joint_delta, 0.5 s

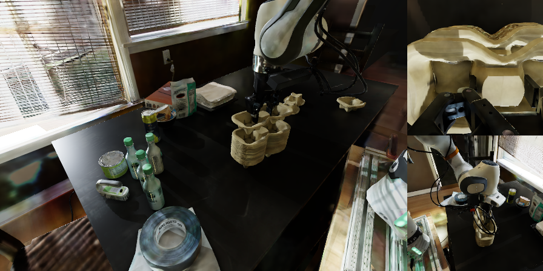R joints 11 2 -24 -151 0 151 12, 407 -98 171, -4 0 -100, 41 91 -2, 57. Camera 199 506 540, 50 -64 -58, -80 -59 -4

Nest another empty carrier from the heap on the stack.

R510498494482523520478460
